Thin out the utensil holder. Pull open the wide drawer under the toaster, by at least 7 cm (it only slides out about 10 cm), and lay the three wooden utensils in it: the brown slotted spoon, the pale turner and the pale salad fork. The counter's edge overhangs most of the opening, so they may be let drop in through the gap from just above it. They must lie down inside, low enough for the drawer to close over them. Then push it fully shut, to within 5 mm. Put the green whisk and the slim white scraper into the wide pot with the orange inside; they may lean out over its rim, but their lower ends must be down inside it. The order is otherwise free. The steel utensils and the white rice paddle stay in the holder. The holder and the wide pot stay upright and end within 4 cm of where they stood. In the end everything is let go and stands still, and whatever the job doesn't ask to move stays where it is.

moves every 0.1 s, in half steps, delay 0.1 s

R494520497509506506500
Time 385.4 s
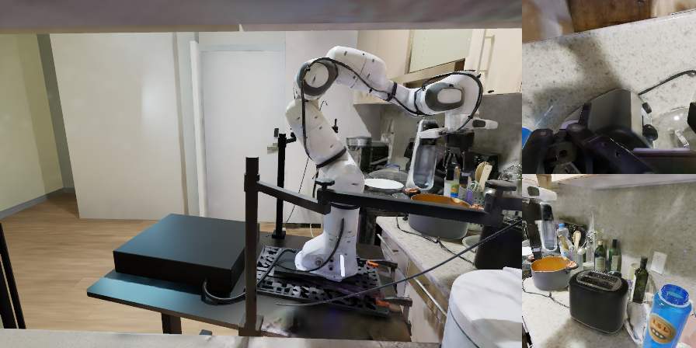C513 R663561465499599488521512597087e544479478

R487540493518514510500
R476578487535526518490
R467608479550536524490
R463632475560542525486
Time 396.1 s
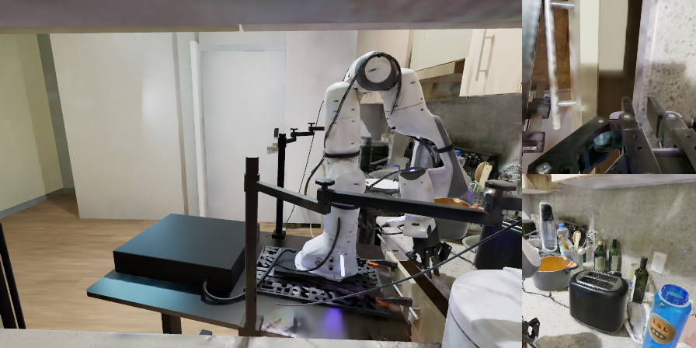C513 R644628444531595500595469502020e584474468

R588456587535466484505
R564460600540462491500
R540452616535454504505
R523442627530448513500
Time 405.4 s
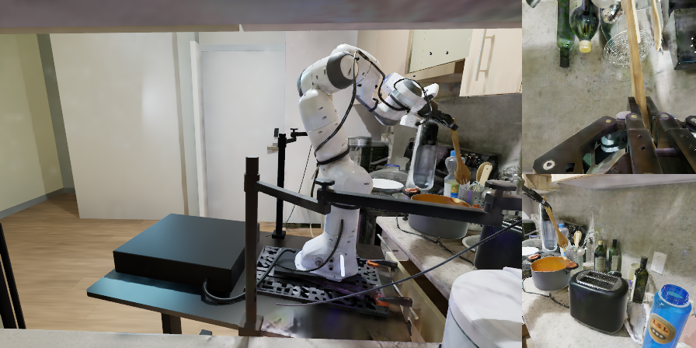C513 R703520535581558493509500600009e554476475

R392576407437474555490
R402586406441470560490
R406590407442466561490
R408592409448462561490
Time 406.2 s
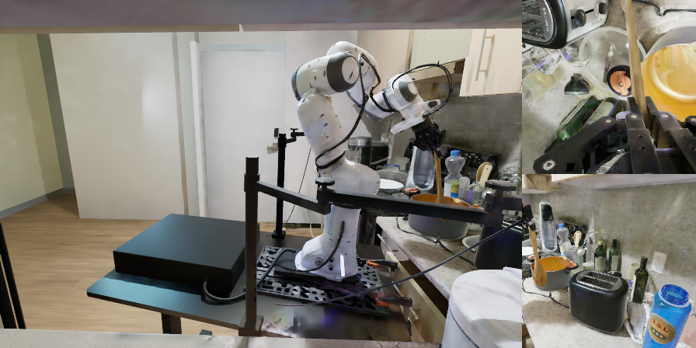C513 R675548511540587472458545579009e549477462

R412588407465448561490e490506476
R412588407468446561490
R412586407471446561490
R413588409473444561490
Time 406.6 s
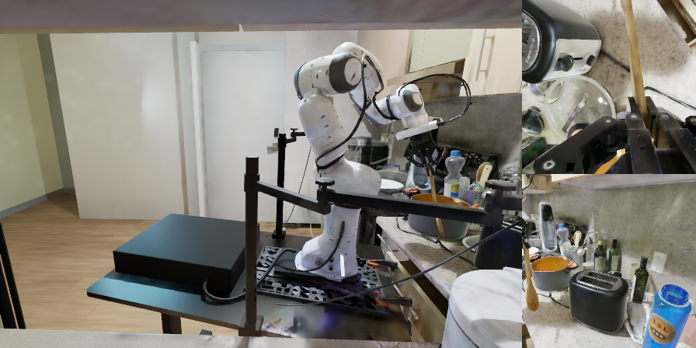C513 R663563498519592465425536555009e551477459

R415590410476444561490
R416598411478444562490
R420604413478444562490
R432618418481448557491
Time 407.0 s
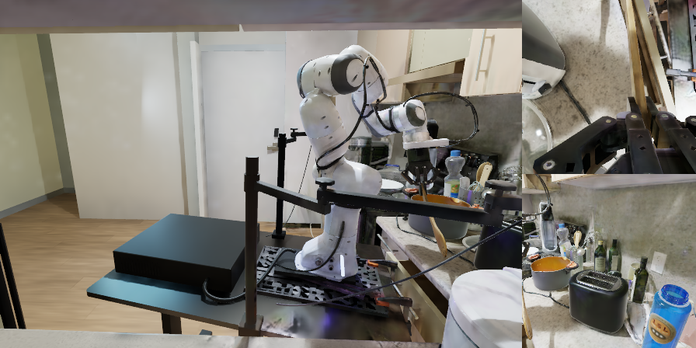C513 R650579486500591458404511525009e553477457

R443630424480450551490
R466632441483464537490
R484632459487474524490
R500624475490486510491
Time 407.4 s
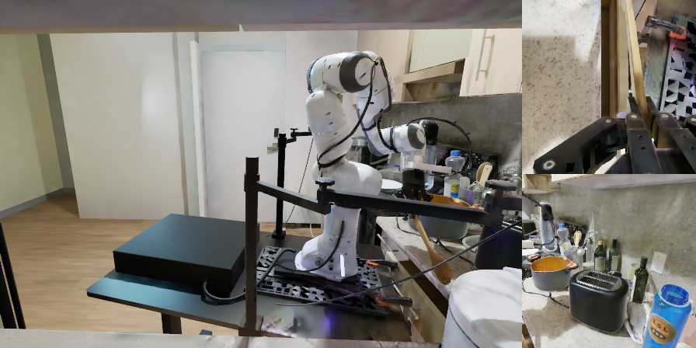C513 R639598476487586451401486502009e561475459

R510618484492494503490
R515614487493498499490
R517612489493502496490
R517604486491504494490
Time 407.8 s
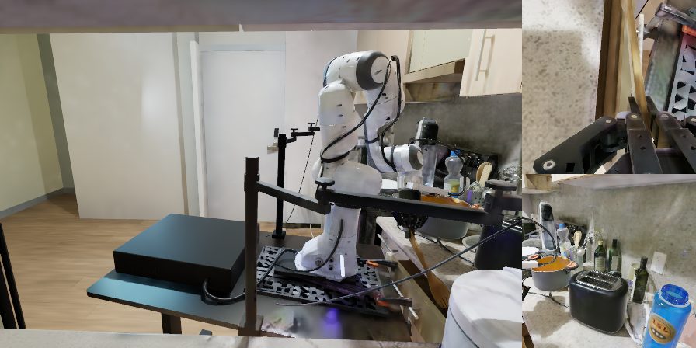C513 R638616476485585450402481496009e575473467

R515596487491506494491
R515566487493506493514
R518538490493506493514
R521516490494506492514
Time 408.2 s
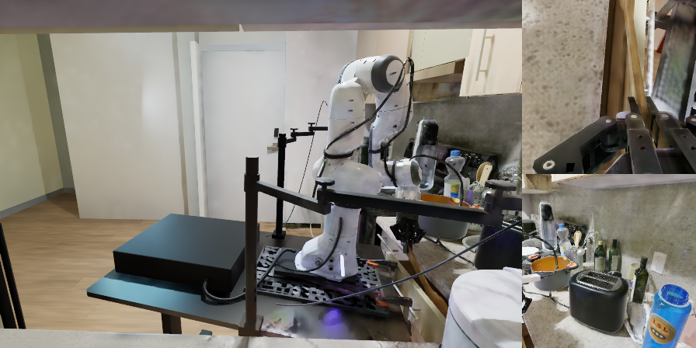C513 R637629475484585449402479496013e588475475

R524504493494504492506
R524500493496504490500
R524498493496504490500
R520500494496504493500
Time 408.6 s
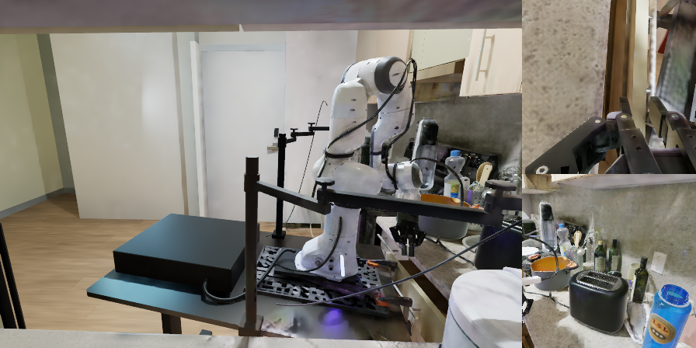C513 R638630474485584448402480497023e591476476

R511502497497504494500
R506502500
hold
hold
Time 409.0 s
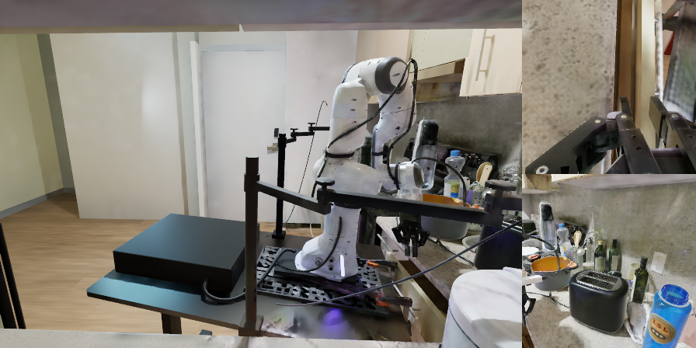C513 R640630474486584448401483499023e592476476

hold
hold
hold
hold
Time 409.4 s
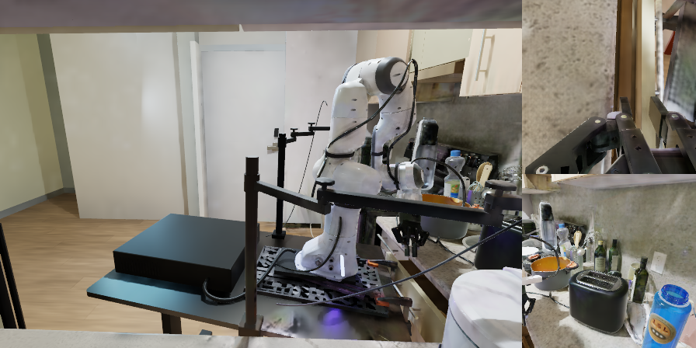C513 R640630474486584447401483499023e591476476

hold
R499470499
R499442499
R514398514500508492500
R527362532501516482500
R551348562503528466500
R568350582503540455500
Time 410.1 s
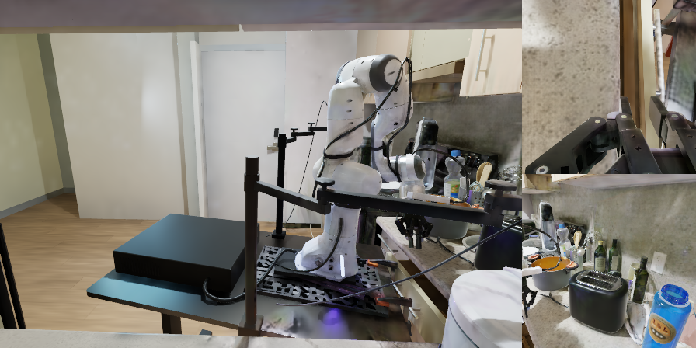C513 R645620476489584447401489504023e585474473

R578366597503550443505
R584382606503556441505
R590398611507558439505
R594408613507560439500
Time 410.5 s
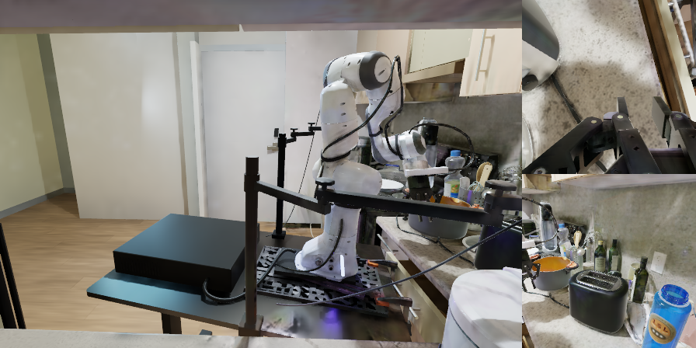C513 R660600490504586450406520527029e575473470

R600414613510560439500
R605420613510560439500
R609424611511558438500
R612426611512558436500
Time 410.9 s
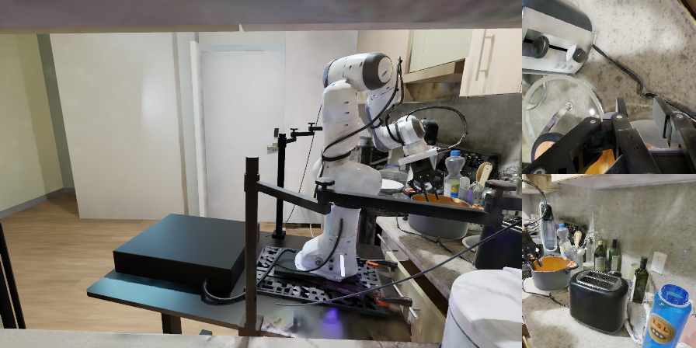C513 R675586506519586453429545554030e577473473

R611428610515556436505
R611428610518556436505
R612428608521554436505
R612428608522552435500
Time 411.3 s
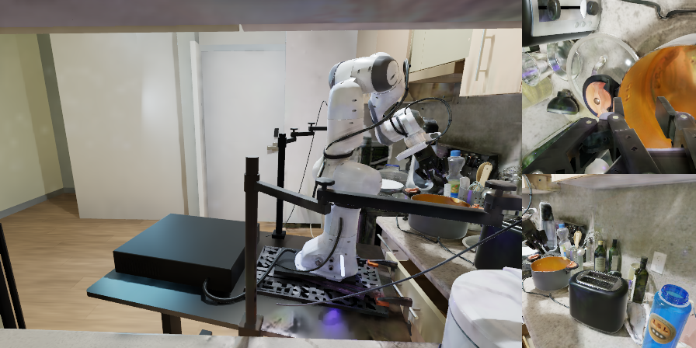C513 R692575522536581455466557575035e584475479

R614430604525552435500
R612432603527550433500
R616436598529548433500
R619440596531546432500
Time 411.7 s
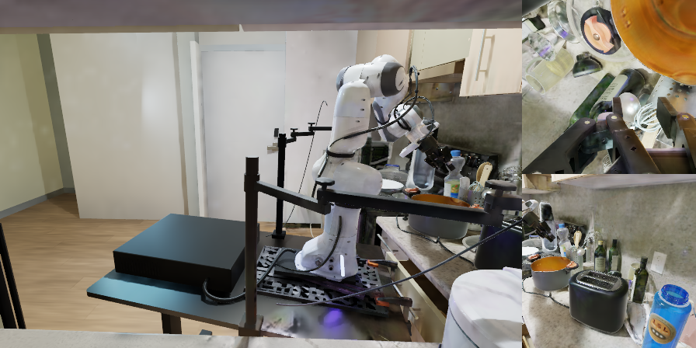C513 R709564537553572455505550587037e593478486

R628454581532544433500
R636466570532542436500
R625488542525534452500
R610504519518526465500
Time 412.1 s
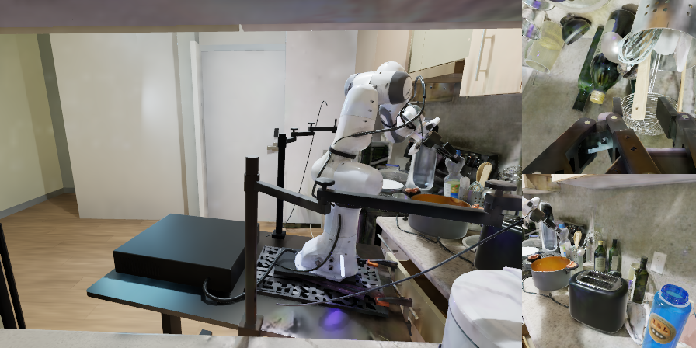C513 R727557549567560456537526589037e603483494

R571506508508516480500
R538500507503510489500
R516492510500504494500
R503486511
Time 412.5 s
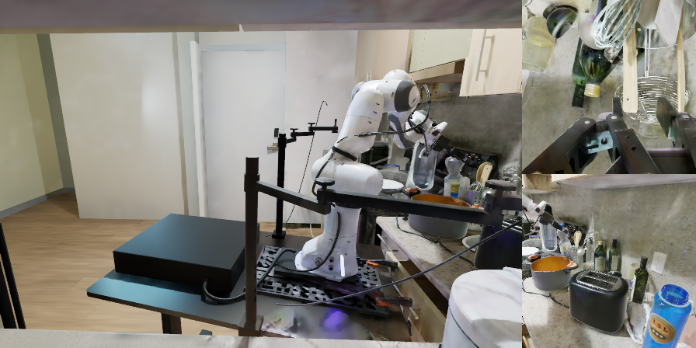C513 R738559549569555453547515587037e611489499

R499486507
R497488506
R496492501
R496496499
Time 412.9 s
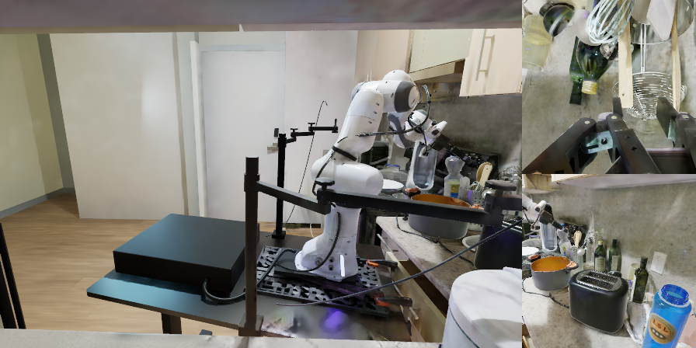C513 R739558550570555454547514587037e611489499

hold
hold
hold
hold
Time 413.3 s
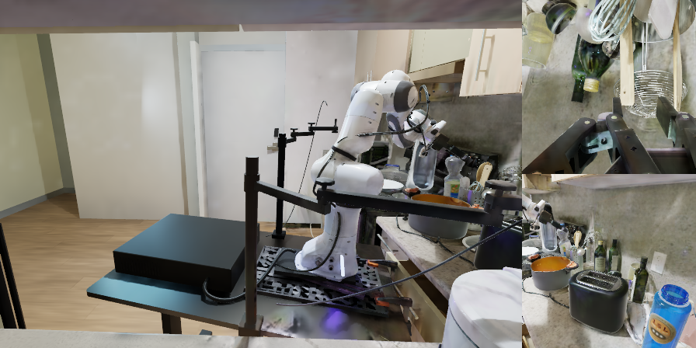C513 R738557550570554452548515587037e610489500

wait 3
R524518487
R547534473
R568548460
R582558457
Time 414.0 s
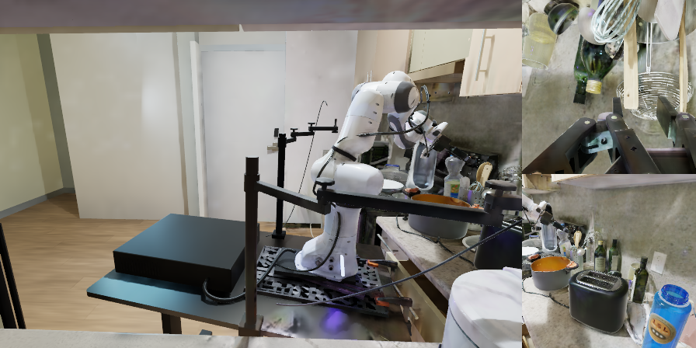C513 R740559548569554451549516586037e612490500

R580556459
R573550466
R552534479
R534520489
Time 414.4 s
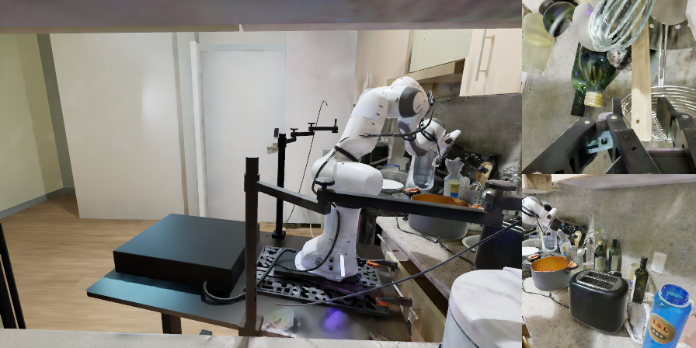C513 R751568540568554450549516585037e618494500

R518506498501494499462
R511498503501494499462
R509496506503494500466
R507496504503494500475
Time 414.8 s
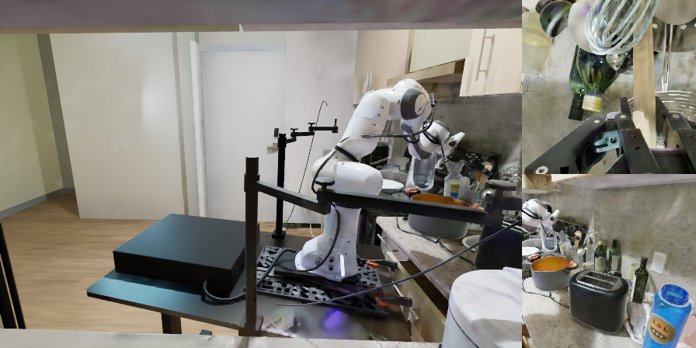C513 R753569539568554450549517585020e619496501

R507496504503494500484
R506498503503496500491
R510476507503496500491
R511454511503498500491
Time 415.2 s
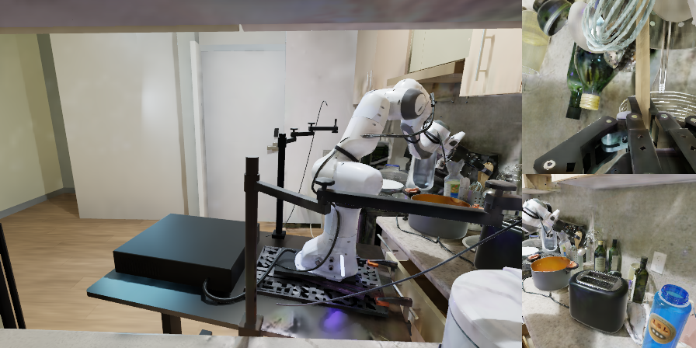C513 R754569539569554451548516586008e619496500

R511420517503498494491
R507396521503498489491
R490372524503500483491
R475356523503500477491
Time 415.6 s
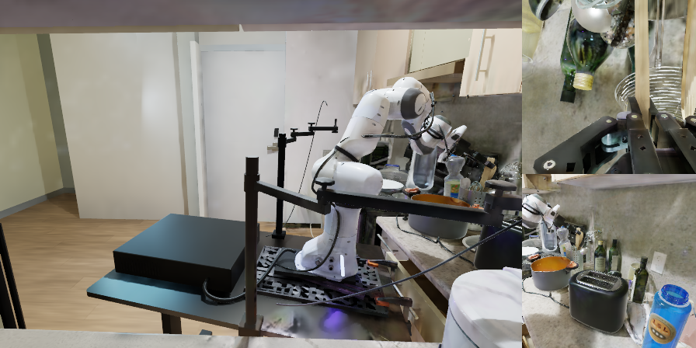C513 R757559542572552453547514587008e619495500

R456346519500500472491
R442346513501502467491
R426352503503504466491
R414364496504504465491
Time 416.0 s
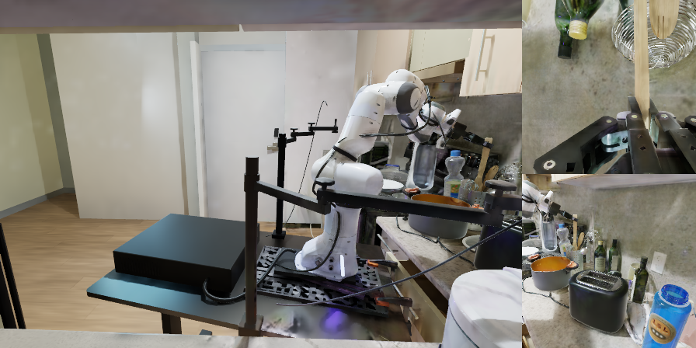C513 R754537546579542454547508588008e613490499

R397376488505502463491
R385384482505502463491
R385404477504502467491
R390422475506502472491
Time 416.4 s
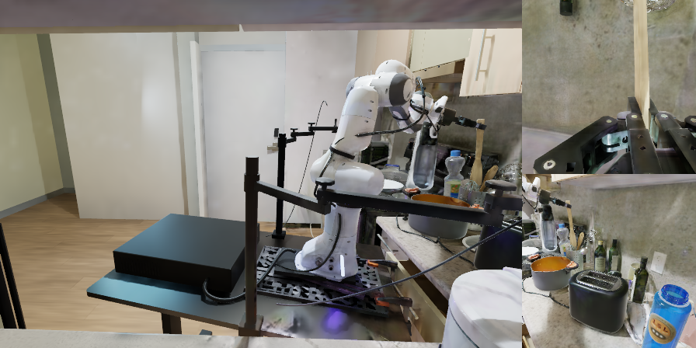C513 R744517549585528455547499588008e603484495

R416454476504502482491
R442480476504502487491
R463496478503502491491
R474502480503502494491
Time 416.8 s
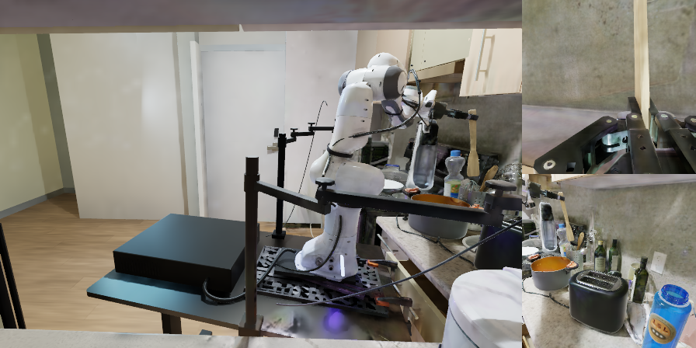C513 R735509548587521455547494588008e596480491

R480504483
R480500486
R482498487
R486496492
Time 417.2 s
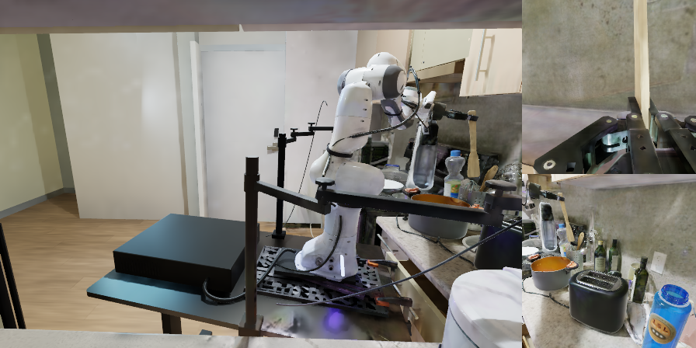C513 R734510546587521455548493588008e595479490

R490498496
R496498499
hold
R503502503
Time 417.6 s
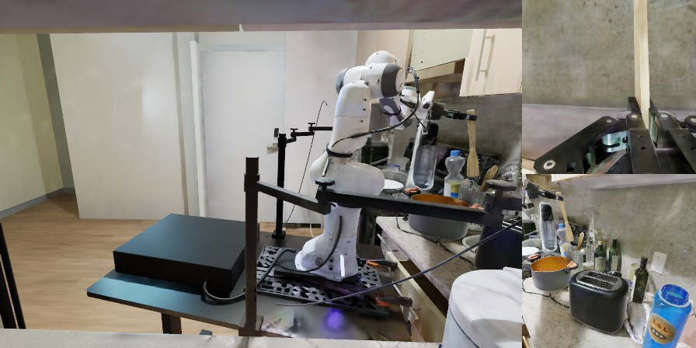C513 R732509545587520455548492588008e593478489

R504502504
R504502504
R506502503
R504502501
R504502501
R504502501
R504502501
R504502501
R504500501
R504500501
R504498501
R504498501
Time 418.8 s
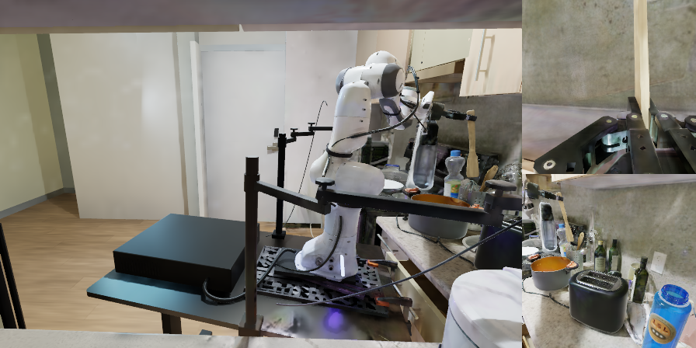C513 R732510545587520455548492588008e593478489

R504498501
R493504496497498514491
R482512490496498527491
R459526479490492552491
R440534472488488572491
R425542462483478585491
R418546455482472589491
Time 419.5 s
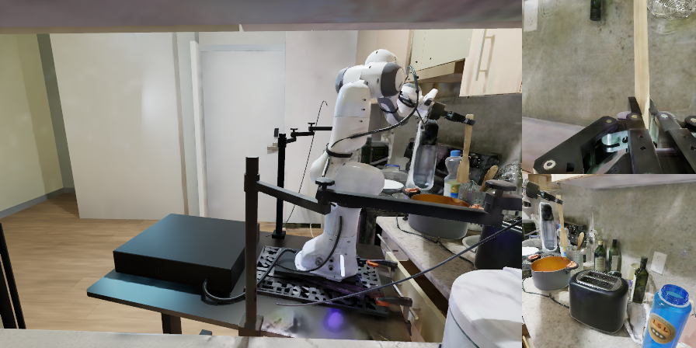C513 R727515542580538453548507588008e592477487

R413556448479462589491
R412568441481458588491
R408580434481452585491
R403586430482448584491
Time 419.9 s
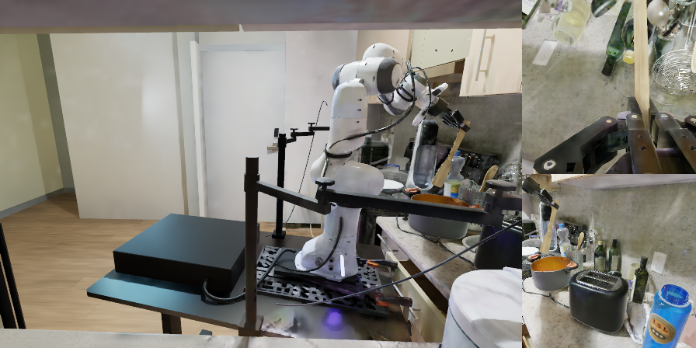C513 R717523535563566458526533591008e587475482

R398588424486442582491
R391588420491440581491
R384588416495436576491
R378590413499432575491
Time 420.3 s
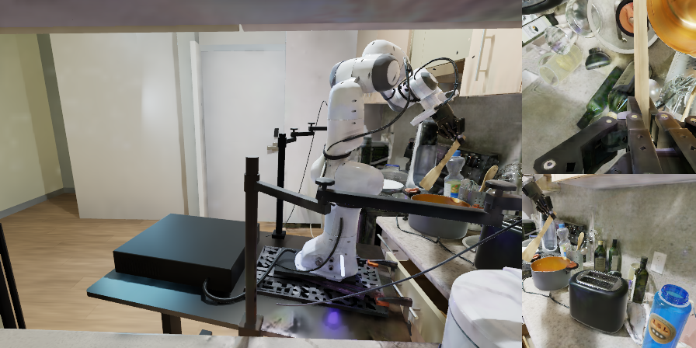C513 R706536525541584464487544589008e583474476

R372592410505428569491
R368594409510426566491
R359596406516422561491
R351598406522420558491
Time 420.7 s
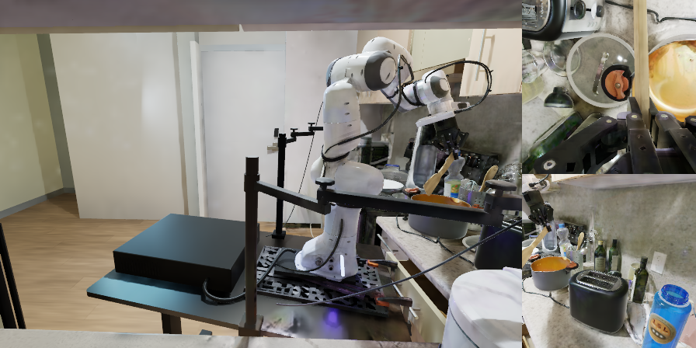C513 R692550512518595473445533577008e577473468

R344600407526420551491
R340600409530420547491
R337602415533420538491
R337602420537422531491e385542386
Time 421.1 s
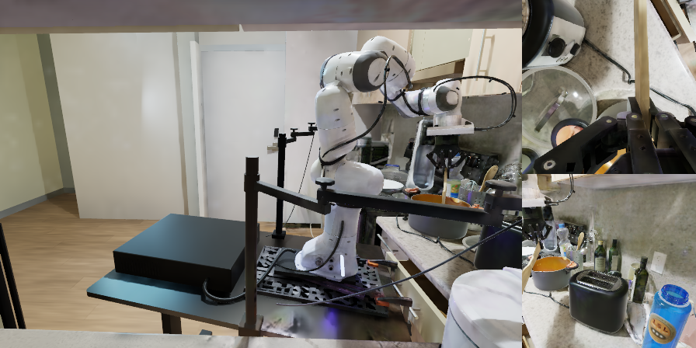C513 R674565495499598482415509552008e568475457

R340608429538426524491e381552387
R345614434540428520491
R365628446538436513491
R385642454533442507491
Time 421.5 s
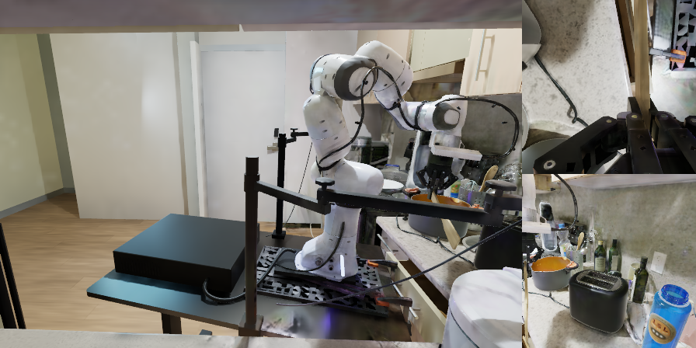C513 R653581480486599492403487520008e556479445

R416648476527458501491
R442648496521470498491
R466640511516482496491
R482634513511488497491
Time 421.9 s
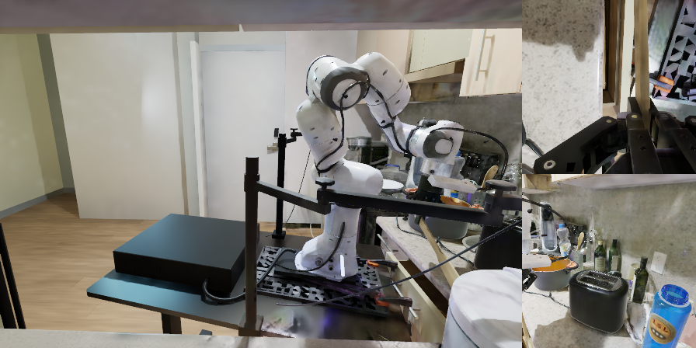C513 R642601474483599499401483500008e552482440

R492630511507492499491
R496630510504494501491
R499618507501494501491
R497610506
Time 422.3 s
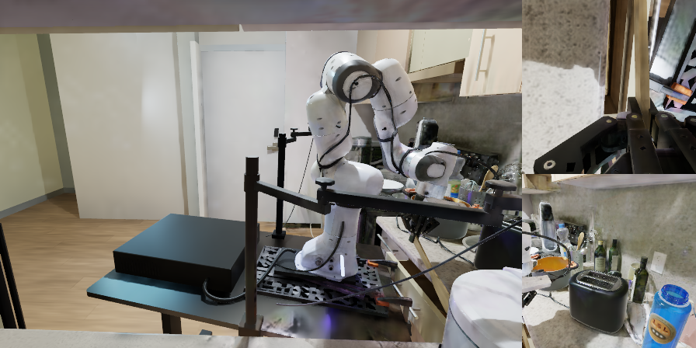C513 R640618475484599502401484497008e563478445

R499578504501496501515
R499550504503498500515
R501526504503498497515
R504512507506498497506
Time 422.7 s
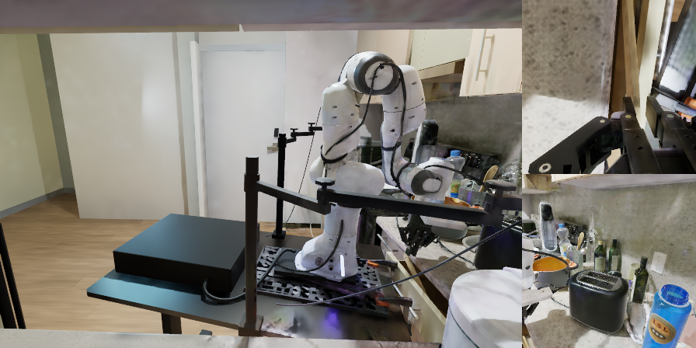C513 R639630474483599500402483496020e578475454

R504504510506500497500
R503502511507500499500
R501502510506500497500
R500502508
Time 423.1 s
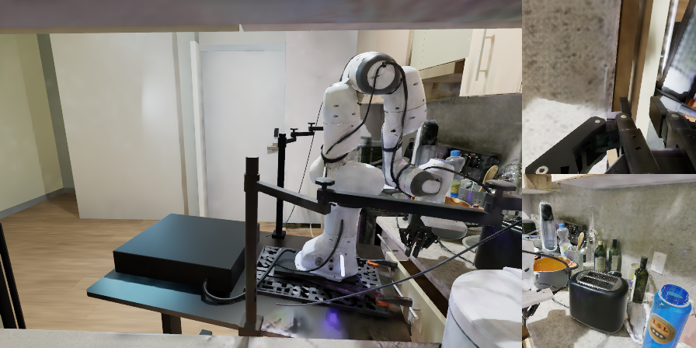C513 R640630474484599501401484496024e580475455

R497502506
R494502506
R493502504
R494502503
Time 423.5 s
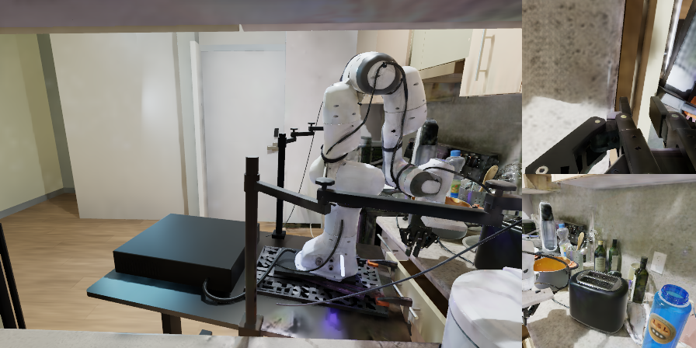C513 R641630475484599502401484496024e580475455

R496502501
hold
hold
hold
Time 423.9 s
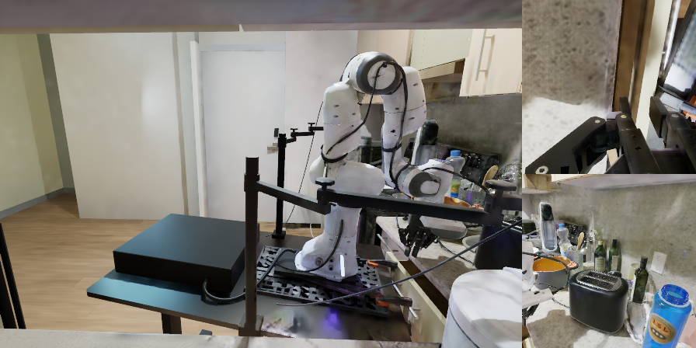C513 R640631475484599502401484496024e579475454

hold
R500474500
R500450500
R509412506499508499500
R518378510494516494500
R547356529490540487507
R570348543484558479507
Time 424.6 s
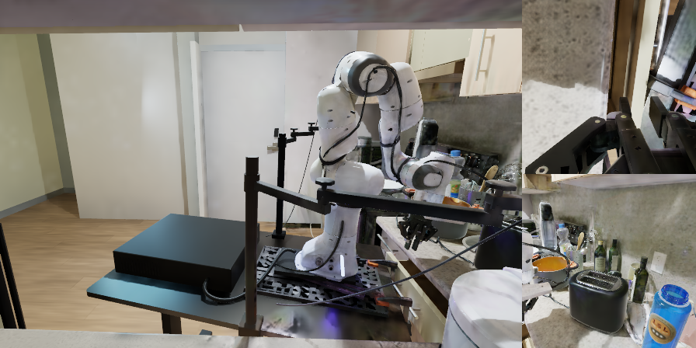C513 R641622478484599502401484498025e571476449

R584362558481574476509
R588380565481584476500
R592400569484588479508
R595414569484590482500
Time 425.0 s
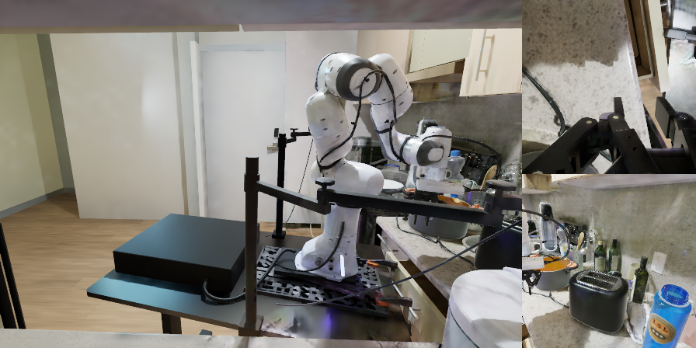C513 R653603488497600501405497532035e561478446

R599424570487590482507
R602430573489592480500
R605436576491592480507
R608438579494592477500
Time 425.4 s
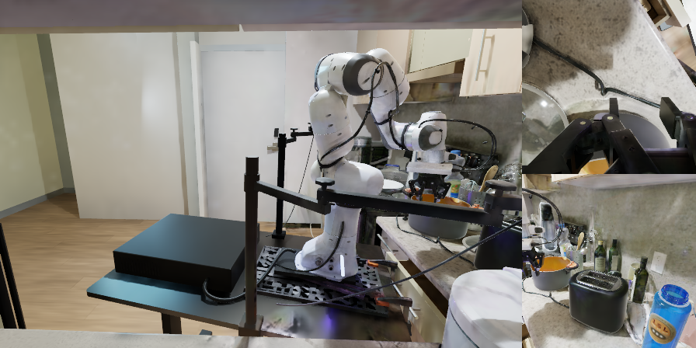C513 R666591500508600498427508568043e563476453

R609440580498590473507
R611440581501590470500
R611440581504588467507
R611440579505586466500
